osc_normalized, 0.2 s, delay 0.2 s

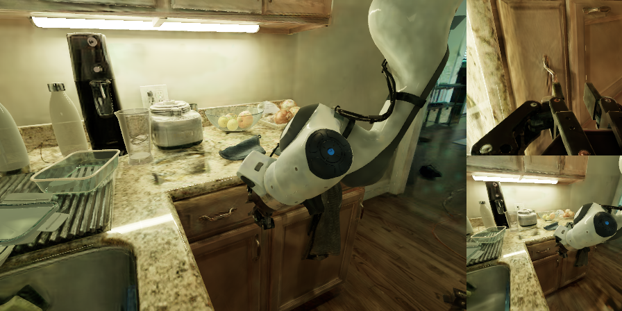R 514 377 -38, 70 -15 -70, -66 23 -72, 28. Camera 104 699 314, 78 -51 -36, -56 -83 -3

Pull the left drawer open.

[0.008, 0.009, -0.013, -0.013, -0.005, 0.009, 0.36]
